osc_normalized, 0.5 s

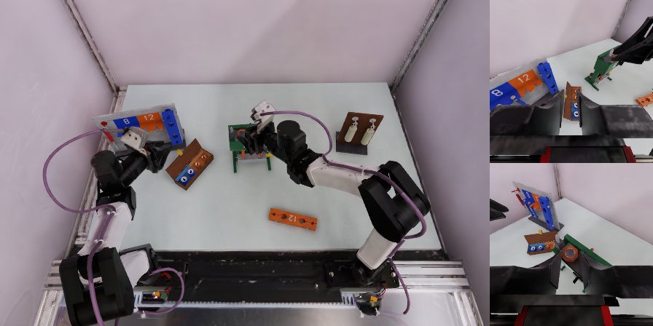R 379 30 199, 68 72 -16, 73 -69 0, 39. L 325 265 212, 85 -53 -6, -53 -85 2, 25. Camera -179 16 960, 51 2 -86, 1 -100 -1

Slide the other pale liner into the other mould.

[-0.162, -0.201, 0.069, 0.025, -0.018, 0.078, 0.10, 0.062, 0.374, -0.057, 0.032, 0.069, 0.366, 0.43]
